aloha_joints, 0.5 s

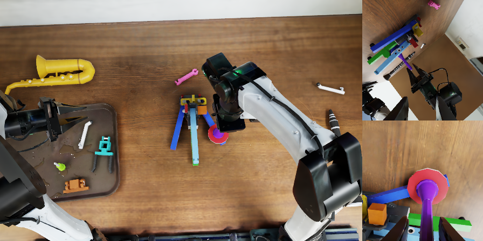R joints 26 106 85 -68 1 112, 317 -97 118, 2 -1 -100, -99 -12 -2, 28. L joints 32 112 81 -85 65 -18, 333 278 181, 32 -87 -37, 78 2 63, 25. Camera 27 35 890, 36 -1 -93, -4 -100 0
[0.553, 1.958, 1.418, -1.482, 1.141, -0.312, 0.27, 0.461, 1.852, 1.476, -1.185, 0.025, 1.949, 0.30]

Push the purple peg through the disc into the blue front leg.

[0.553, 1.958, 1.418, -1.482, 1.141, -0.312, 0.27, 0.461, 1.862, 1.488, -1.194, 0.021, 1.941, 0.30]
